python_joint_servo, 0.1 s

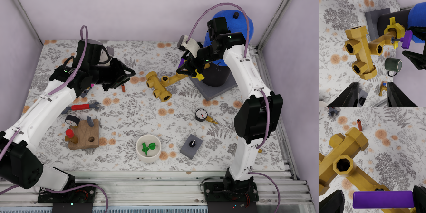R joints 12 111 111 -63 -37 -50, 428 -118 244, 24 65 -72, 94 -34 0, 66. L joints -23 84 79 -36 26 -54, 346 77 279, 45 -67 -59, 11 -61 78, 30. Camera -161 4 956, 49 -4 -87, -1 -100 4
right.servo_j([0.207, 1.939, 1.933, -1.094, -0.640, -0.877])
right.gripper.move(0.066)
left.servo_j([-0.401, 1.458, 1.370, -0.633, 0.460, -0.945])
left.gripper.move(0.030)

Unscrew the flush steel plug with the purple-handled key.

right.servo_j([0.207, 1.937, 1.935, -1.098, -0.638, -0.870])
right.gripper.move(0.068)
